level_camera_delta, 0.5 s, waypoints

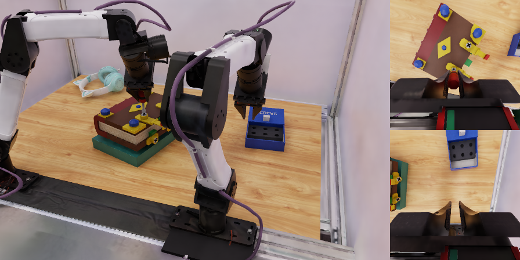R 146 438 811, 18 82 55, 95 -1 -31, 20. L -151 429 897, 4 77 63, 100 1 -7, 21. Camera 623, 0 52 86, 100 0 0

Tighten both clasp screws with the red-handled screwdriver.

R500500500500500500501 L501501500501500499479
